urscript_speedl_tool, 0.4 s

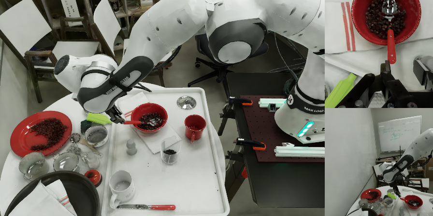R -169 746 621, 37 92 17, 41 0 -91, 38. Camera 889, 0 74 67, 100 0 0

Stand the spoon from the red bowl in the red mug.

speedl(in_tool([0.001, -0.001, 0.000, 0.00, 0.01, 0.00]), a=5)
rq_move(139)
